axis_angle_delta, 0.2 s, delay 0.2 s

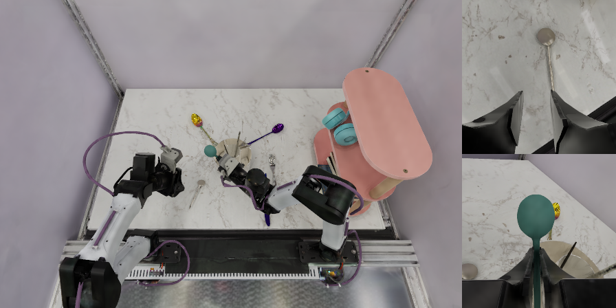R 302 72 143, 69 72 3, 67 -65 36, 7. L 216 221 100, 49 -46 -74, -48 -85 21, 30. Camera -144 24 956, 50 1 -87, 0 -100 -1

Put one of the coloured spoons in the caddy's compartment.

right position: -0.2 -0.5 -1.7; rotation: -0.81 0.59 0.03 0.9; gripper: 3.1
left position: 2.4 -3.4 -2.8; rotation: 0.58 -0.28 0.77 15.3; gripper: 3.1
